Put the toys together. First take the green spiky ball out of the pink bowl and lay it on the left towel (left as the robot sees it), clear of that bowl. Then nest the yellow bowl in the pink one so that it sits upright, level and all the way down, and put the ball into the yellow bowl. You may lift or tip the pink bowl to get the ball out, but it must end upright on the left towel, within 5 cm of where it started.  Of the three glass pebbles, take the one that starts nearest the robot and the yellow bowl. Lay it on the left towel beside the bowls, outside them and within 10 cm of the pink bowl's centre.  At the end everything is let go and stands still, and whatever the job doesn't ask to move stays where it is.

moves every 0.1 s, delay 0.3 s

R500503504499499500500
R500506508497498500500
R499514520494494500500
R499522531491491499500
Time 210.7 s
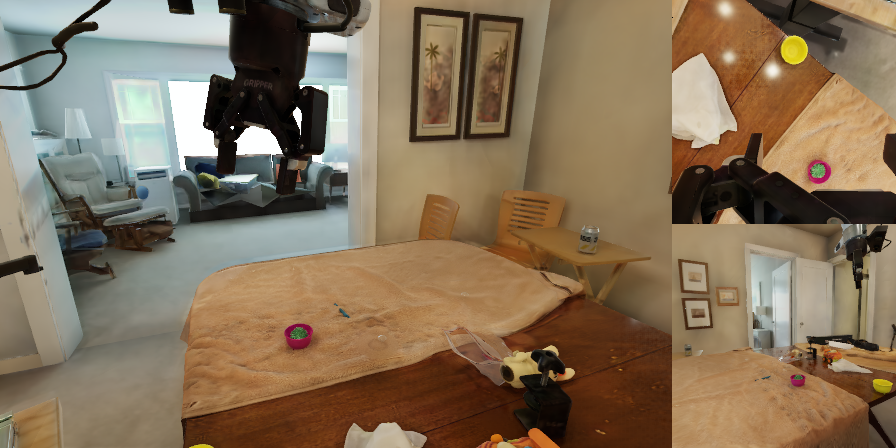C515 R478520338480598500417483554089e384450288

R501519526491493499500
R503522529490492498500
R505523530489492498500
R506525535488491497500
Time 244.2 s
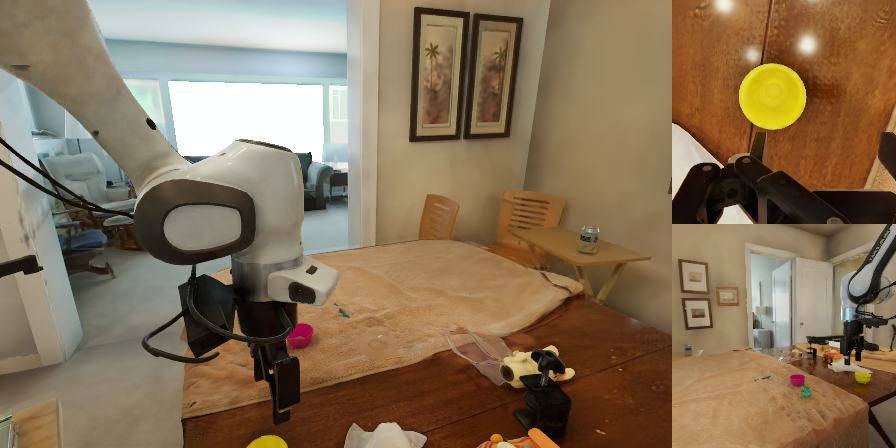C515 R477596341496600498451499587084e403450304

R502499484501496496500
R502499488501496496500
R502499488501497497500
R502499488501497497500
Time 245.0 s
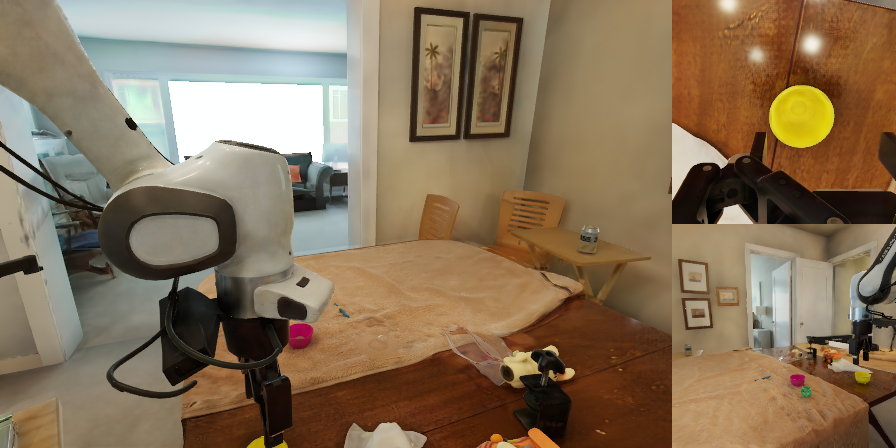C515 R477596334497600499451499587084e400450300

R502499494501496496500
R502499495501497497500
R503499495501497497500
R503499495500497497500
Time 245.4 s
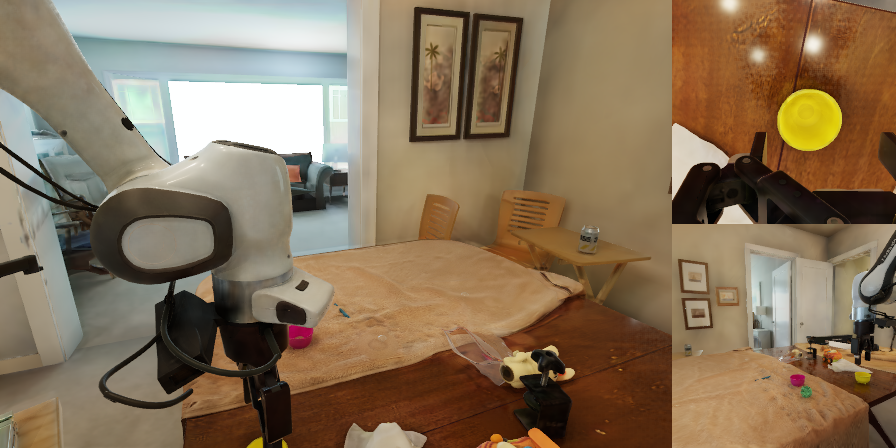C515 R477596332497600500451499587084e400450300

R502499495500497497500
R501499497
hold
hold
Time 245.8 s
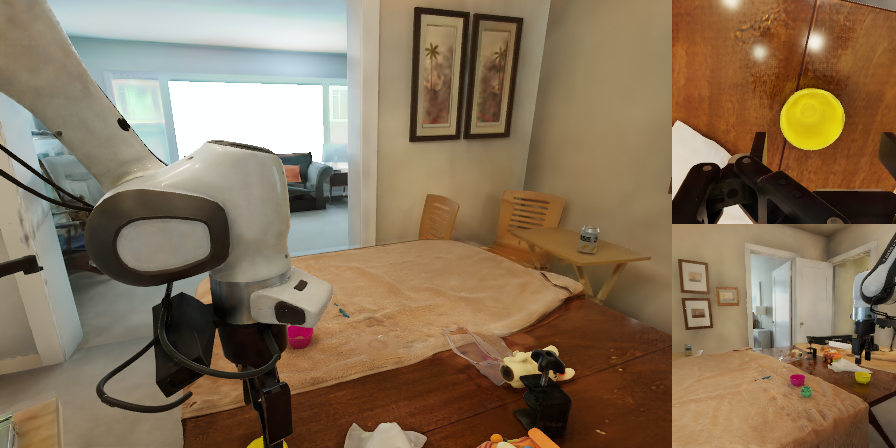C515 R477596331499600499449500586084e399450299

hold
hold
hold
hold
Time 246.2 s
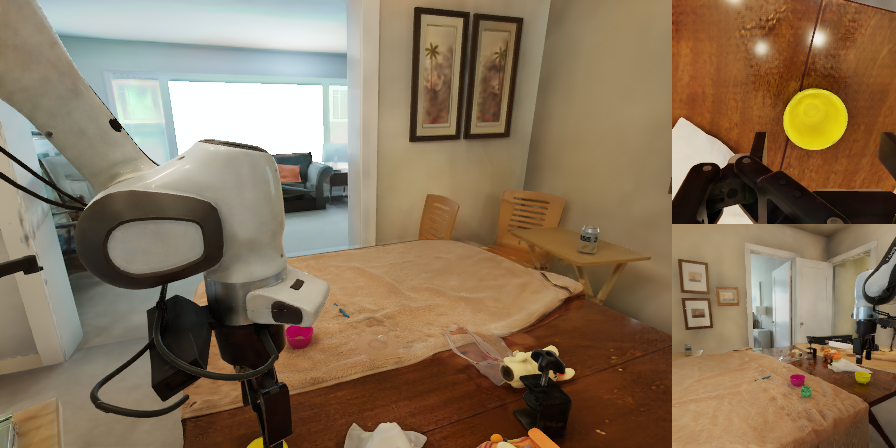C515 R477595331500600500448500585084e399450298

R501504500
R501508501
R501517501
R500526501
R500532502
R501535503
R501531504
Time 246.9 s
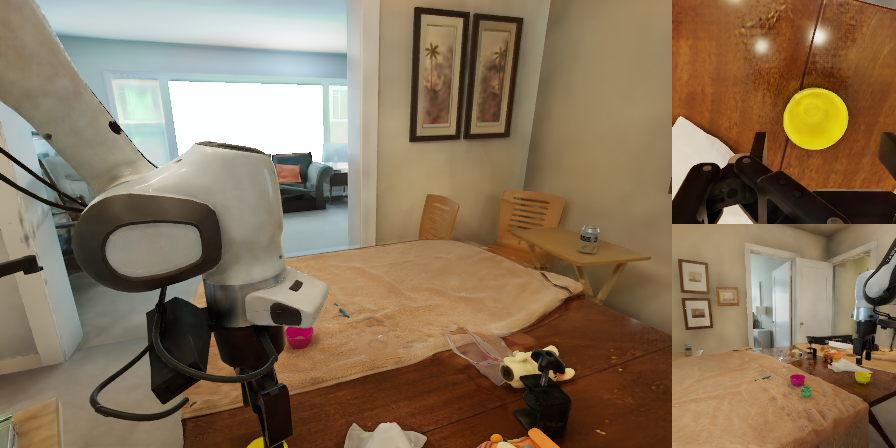C515 R477596331501600500448500585084e400450299

R502527505
R502522506
R503518506
R503513507
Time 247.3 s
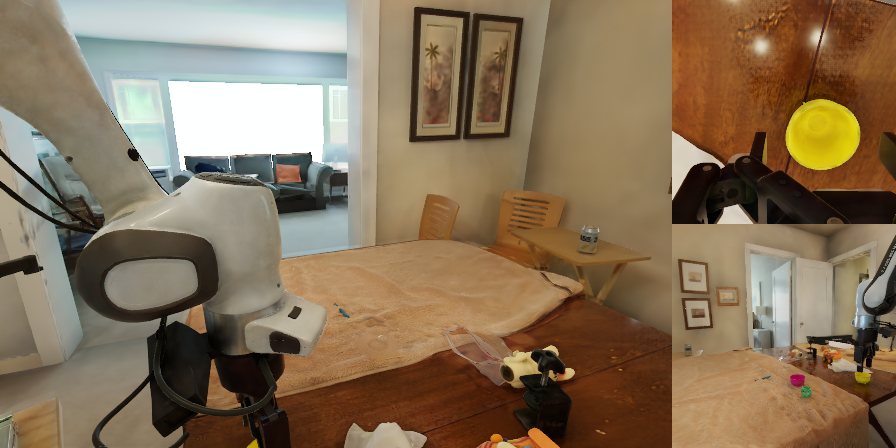C515 R477604330501600500448500585084e406451304

R504509507
R504506508
R504505508
R503504508
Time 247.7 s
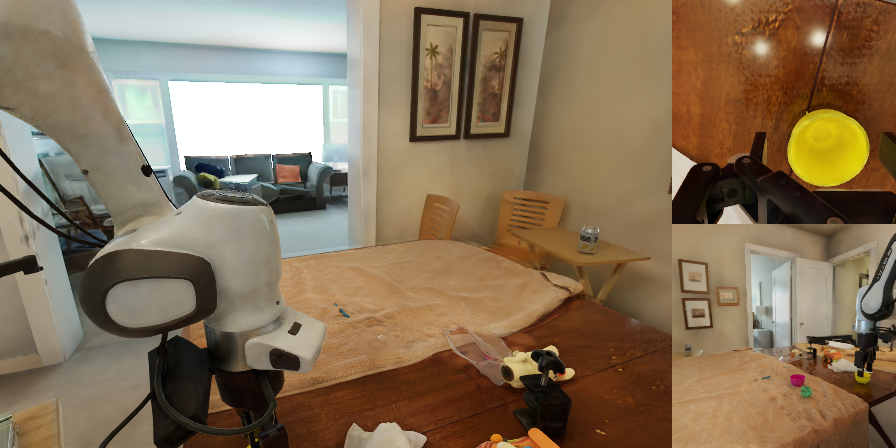C515 R476608330501600500448500585084e409452308

R503505508
R502505507
R502504504
R501503502500500501460
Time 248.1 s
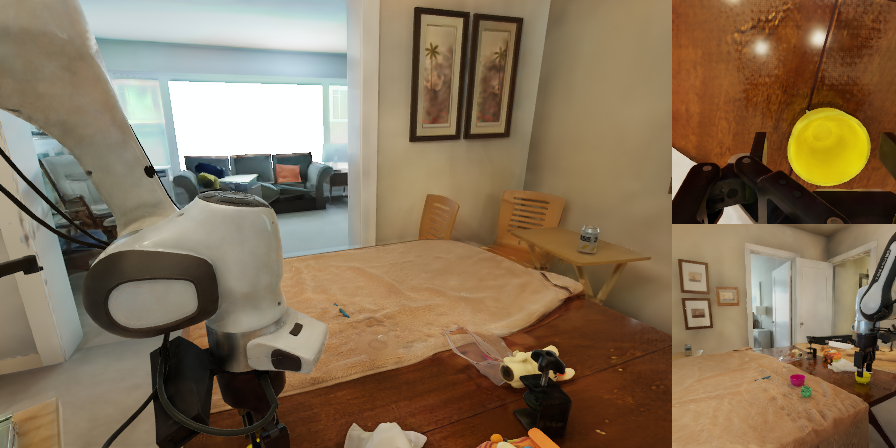C515 R477608330501600500448500585084e410452309

R501501500500500501460
R500499499500500500460
R499498499500500500460
R499498499500500500460
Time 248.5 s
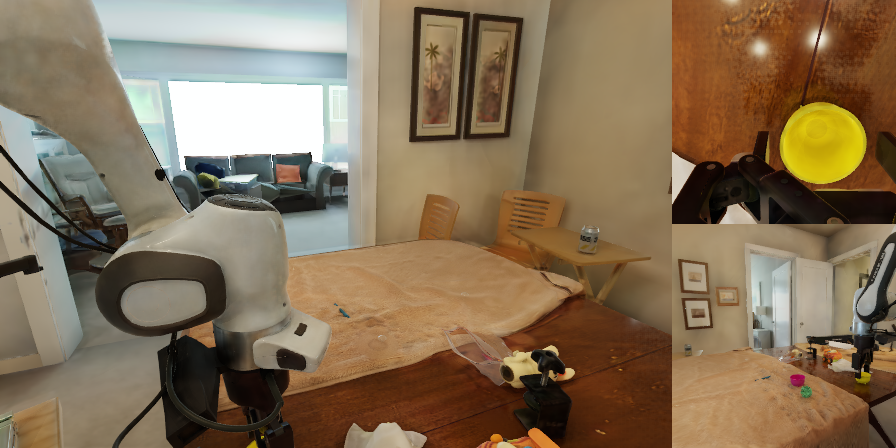C515 R477610332500600500448500585075e412453311

R499498499500500500460
R499498499500500500460
R499498499
R499498499
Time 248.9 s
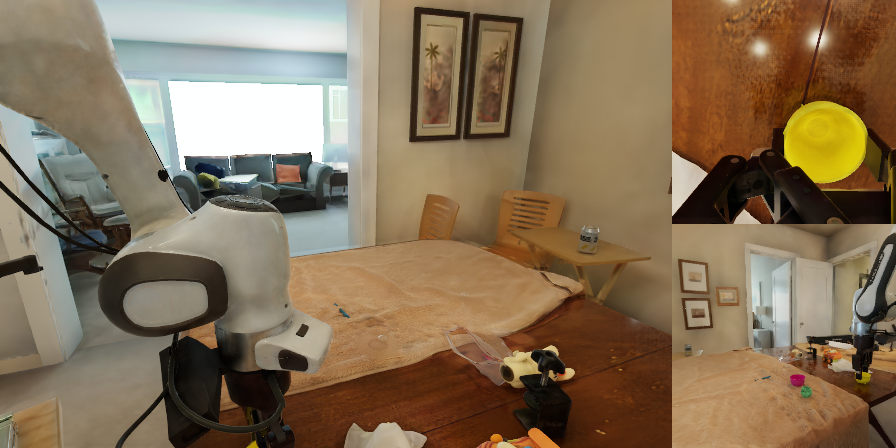C515 R478610332500600500448500585060e412453311

R499498499
R498498499
R498494500
R498490501
R498478503
R498467505
R498460507
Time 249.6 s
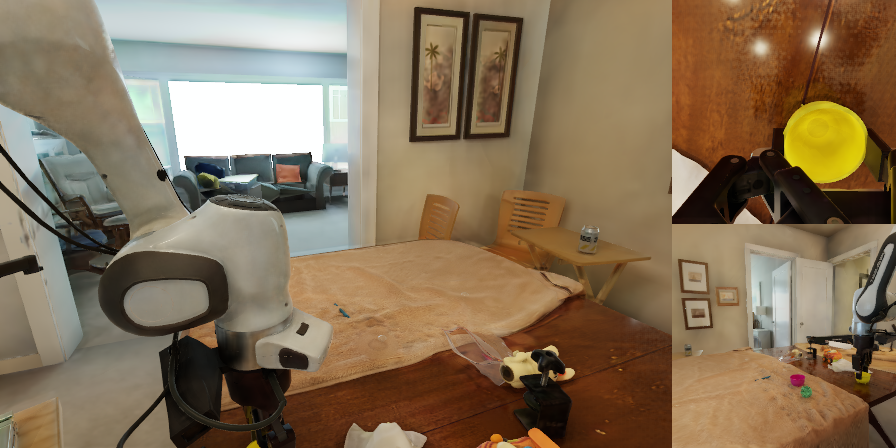C515 R478609332501600499447501585060e411453310

R499457508
R499468505
R498480502
R498492499
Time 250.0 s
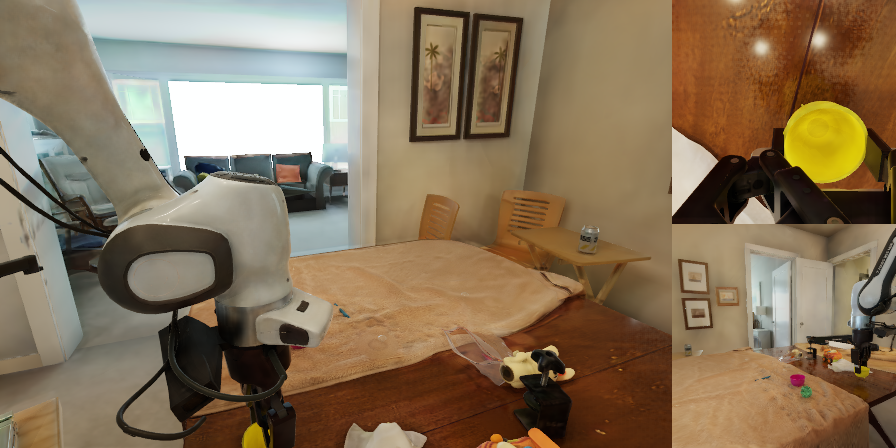C515 R478600334500600499447501585060e405451304

R498498498
R498501497
R498501497
R499501498
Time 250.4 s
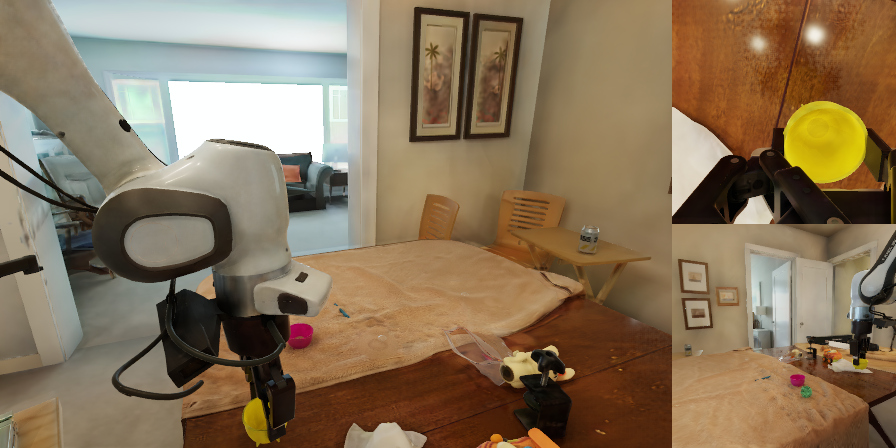C515 R478595335501600501447500585060e400450300

R499501498
hold
hold
hold
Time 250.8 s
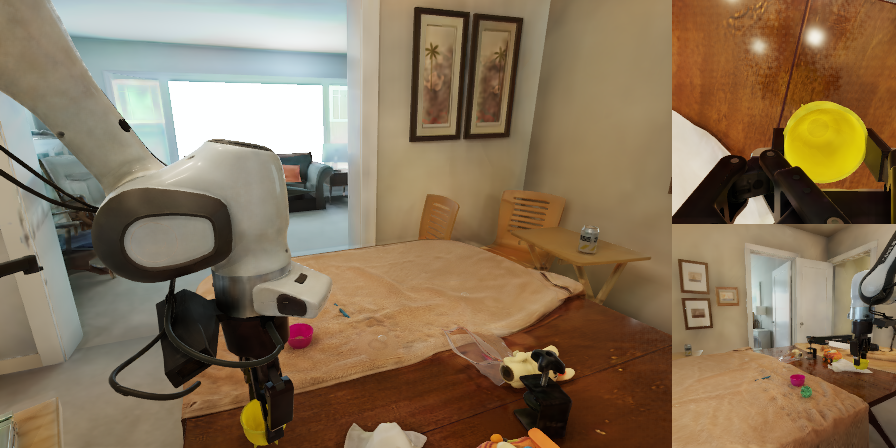C515 R478595334500600500448500585060e400450300

hold
hold
hold
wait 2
R501500505
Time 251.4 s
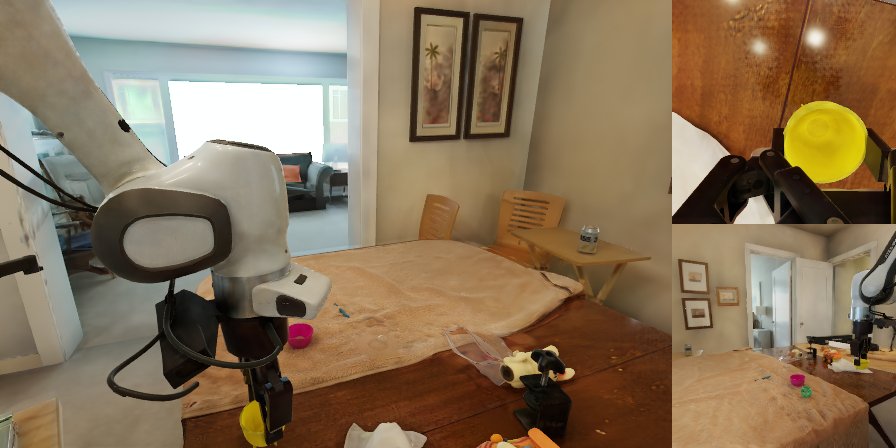C515 R477595334500600500448500585060e400450300

R501499510
R502498524
R503496537
R505495548
R505496555
R506498557
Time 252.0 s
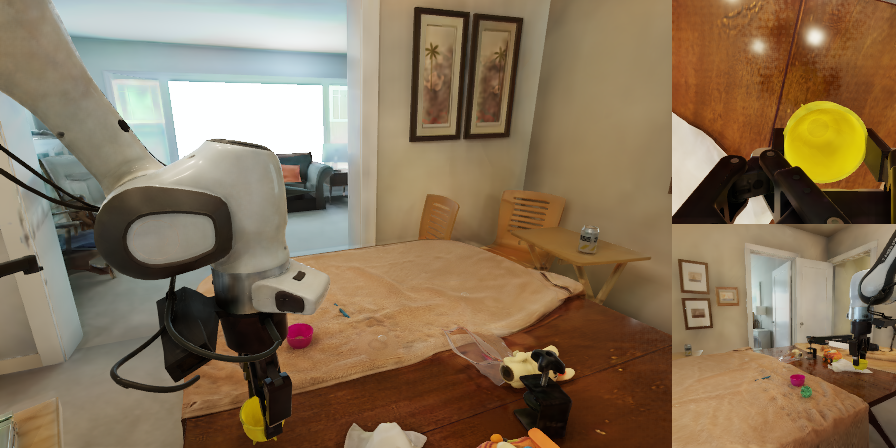C515 R477595337501600499448501585060e400450301

R506501542
R506502542
R506503543
R506502551
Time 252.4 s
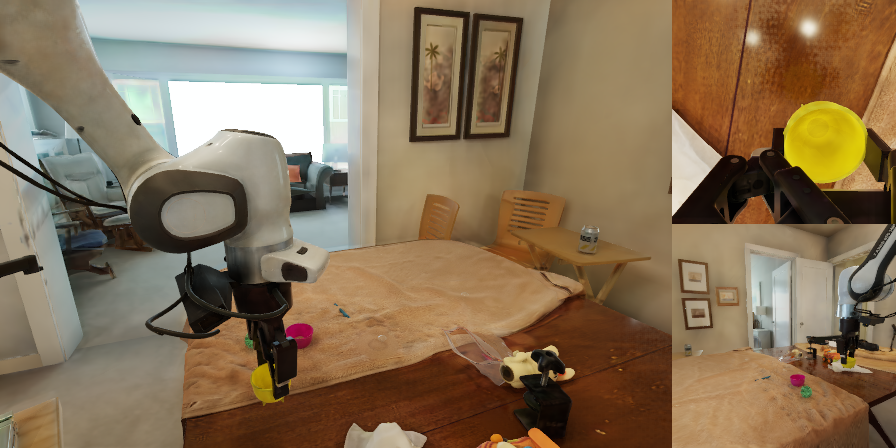C515 R478593350502600500447501585060e401450304

R505502543
R505503545
R505504547
R505504552
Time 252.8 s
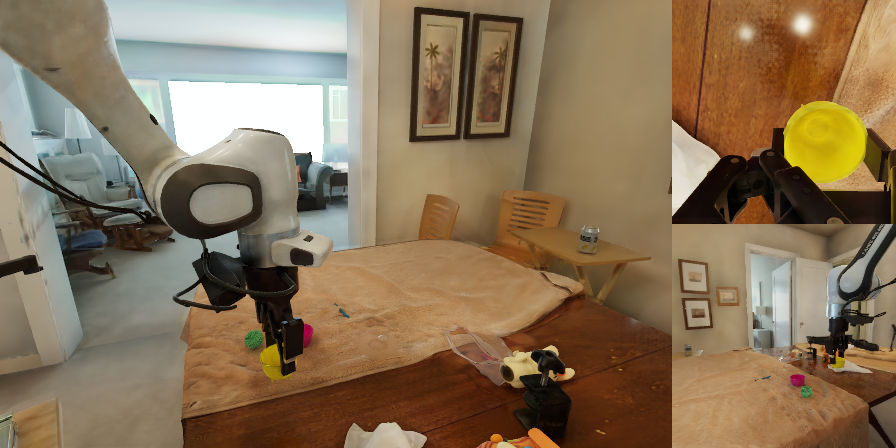C515 R479592363502600500447501585060e404451310

R504505544
R504506545
R504507546
R505507548
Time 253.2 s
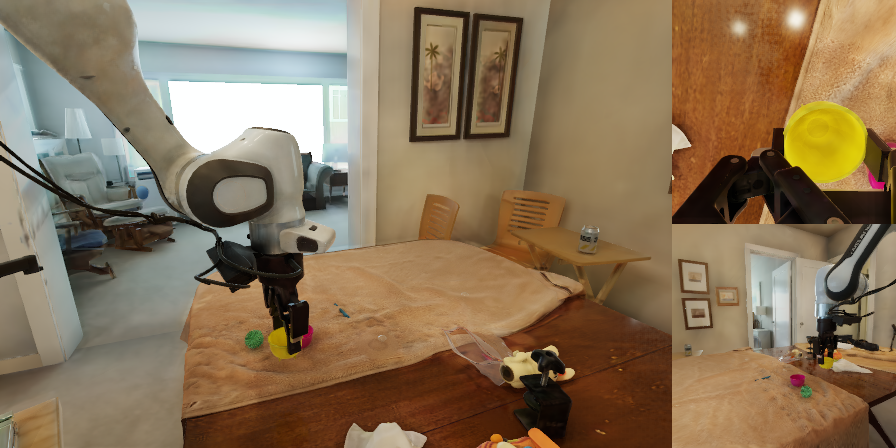C515 R479592374502600500447501585060e407453316

R504506543
R503507539
R503507534
R503506530
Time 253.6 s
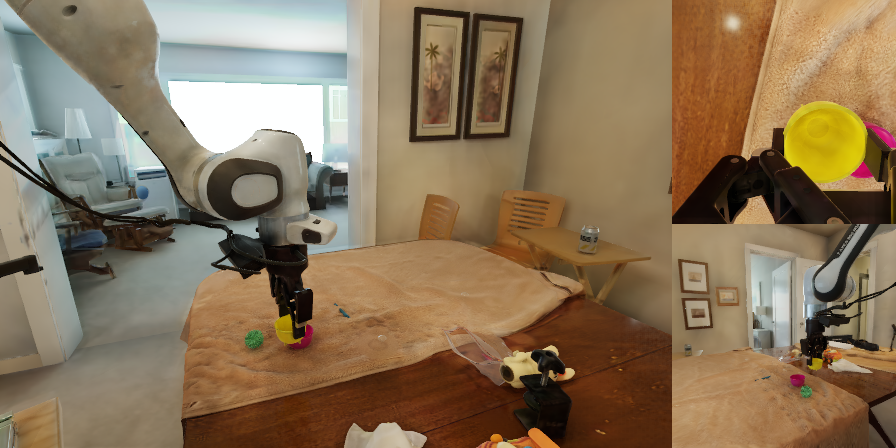C515 R480592384502600499447501585060e410455322

R502505527
R501504524
R500504522
R500504520
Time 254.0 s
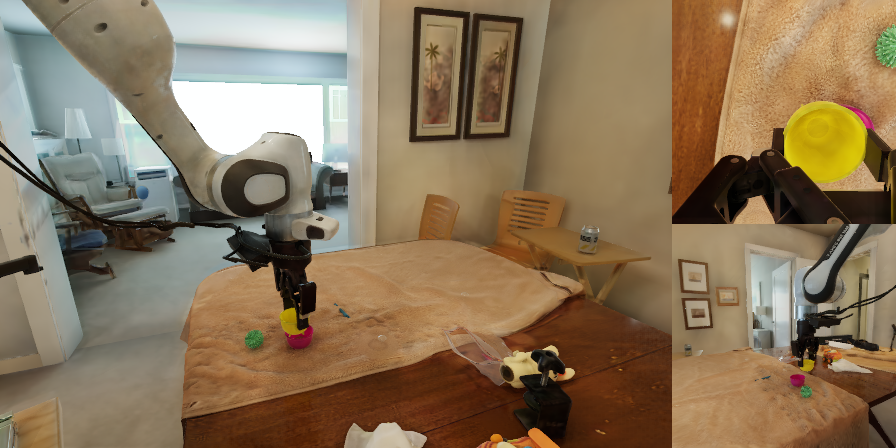C515 R481593391502600499447501585060e412457326

R500504520
R499504520
R499504518
R499503515
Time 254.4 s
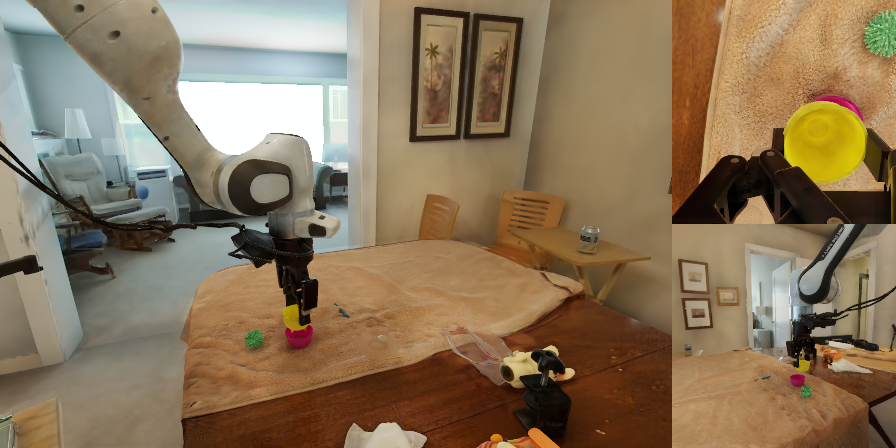C515 R482594395502600499448502585060e413458329

R499503512
R499503510
R498503509
R498502509
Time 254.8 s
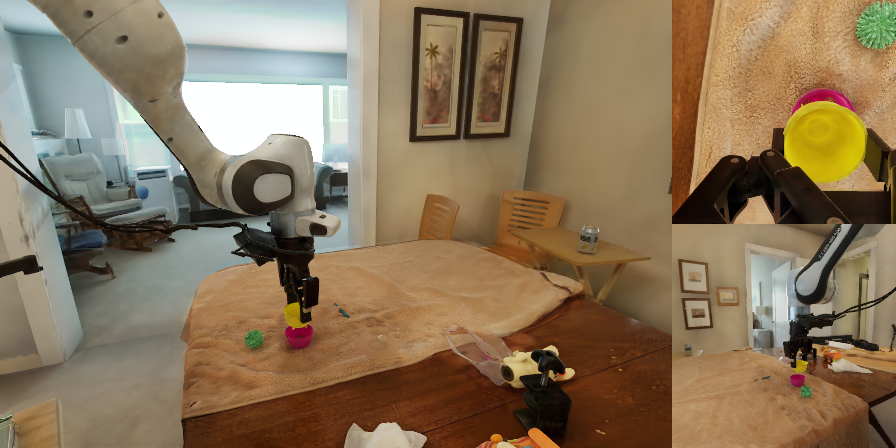C515 R482594397502600499448502585060e414459330

R499502508
R500502505
R501501502
hold
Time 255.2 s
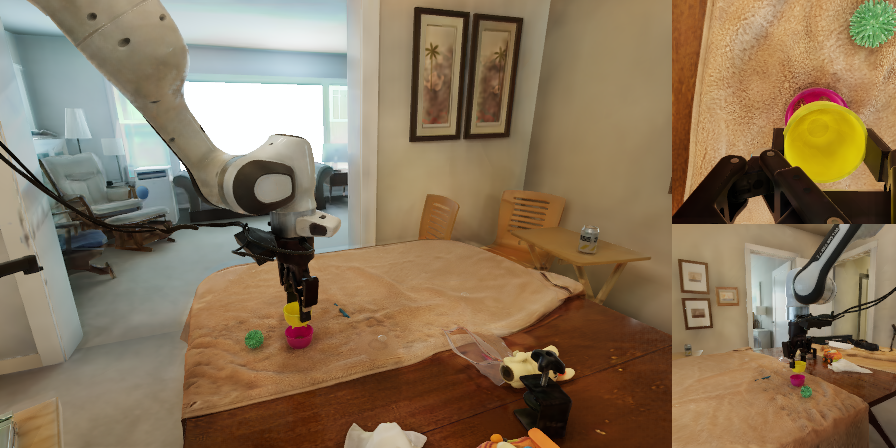C515 R481594399500600500448501586060e414459331

R501500498
R501499498
hold
hold
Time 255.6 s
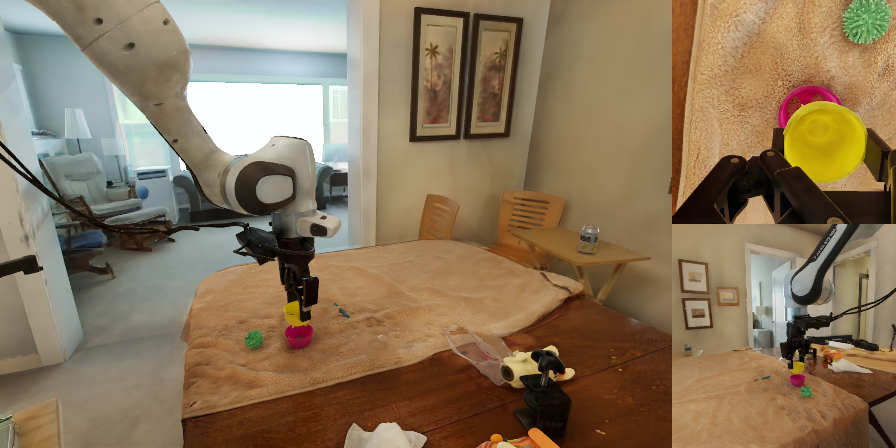C515 R481595400500600499449501586060e414460332

hold
hold
hold
R499504500
